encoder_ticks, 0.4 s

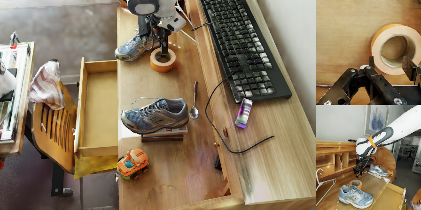R joints 11 42 -9 -85 7 127 1, 714 48 257, -1 0 -100, 3 100 0, 51. Camera 582 -834 1171, 7 55 -83, 99 -12 0
2172,2526,1945,1086,2127,3492,2063,51

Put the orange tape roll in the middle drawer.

2161,2546,1953,1101,2125,3496,2063,51
